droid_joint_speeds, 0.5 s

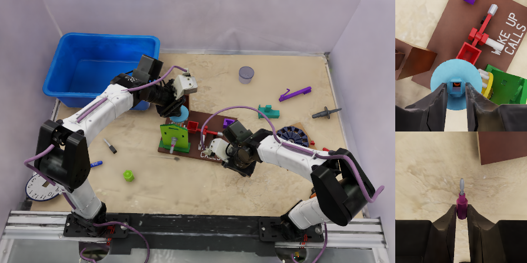R joints 39 84 45 -40 -3 -30, 187 -164 34, 9 14 -99, 94 -35 4, 12. L joints -25 99 80 -36 31 38, 352 61 160, 21 -68 -71, -96 -29 -1, 22. Camera -158 -1 963, 47 0 -88, 2 -100 2

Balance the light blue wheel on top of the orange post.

[-0.01, -0.01, 0.00, 0.00, -0.01, -0.01, 1.00, 0.00, 0.00, 0.00, 0.00, 0.00, 0.00, 0.92]
